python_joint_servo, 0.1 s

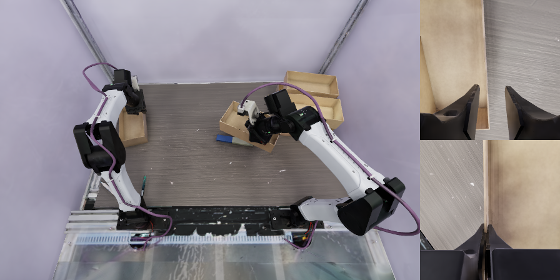R joints 26 76 74 -54 -20 -26, 260 -125 205, 31 54 -78, 86 -51 -1, 3. L joints 7 113 95 -42 -1 -4, 464 357 117, 50 7 -86, 18 -98 3, 31. Camera -113 16 856, 49 2 -87, 0 -100 -3
right.servo_j([0.460, 1.332, 1.285, -0.939, -0.345, -0.460])
right.gripper.move(0.003)
left.servo_j([0.114, 1.968, 1.667, -0.740, -0.012, -0.076])
left.gripper.move(0.031)

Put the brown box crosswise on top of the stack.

right.servo_j([0.223, 1.381, 1.504, -1.114, -0.312, -0.420])
right.gripper.move(0.000)
left.servo_j([0.113, 2.021, 1.693, -0.768, -0.054, -0.106])
left.gripper.move(0.042)
